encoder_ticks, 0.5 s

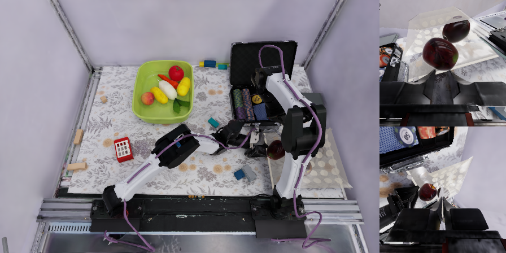R joints 9 113 95 -83 35 13, 314 -347 146, -5 -58 -81, -1 -81 58, 3. L joints -58 154 100 44 45 12, 246 -298 20, -23 -97 -12, -97 24 -10, 39. Camera -182 6 950, 51 2 -86, 1 -100 -2
2145,3336,3134,1109,2446,2201,3,1385,3797,3186,2551,2561,2183,39

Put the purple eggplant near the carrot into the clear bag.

2143,3337,3133,1112,2440,2211,0,1401,3713,3104,2530,2590,2189,40
